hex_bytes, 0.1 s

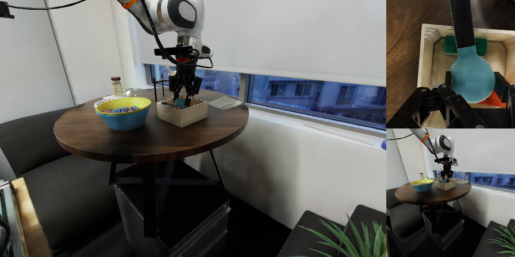R -45 204 665, -14 95 -27, -77 6 64, 56. Camera 262, -1 42 91, 100 2 0

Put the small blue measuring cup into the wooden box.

800800800800800800BFF
